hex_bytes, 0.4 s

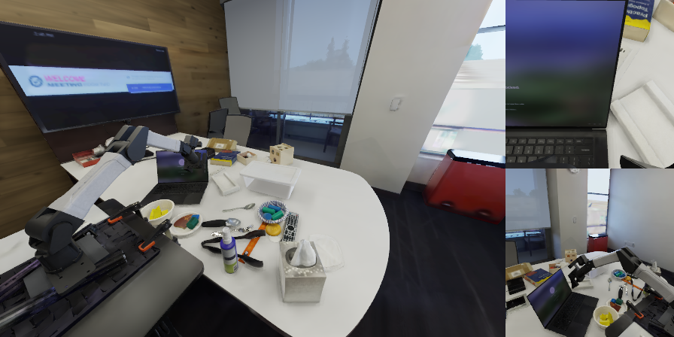R -350 473 888, 0 72 70, 100 0 1, 74. Camera 593, -1 46 89, 100 3 0

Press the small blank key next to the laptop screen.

80D8047FA800800800000
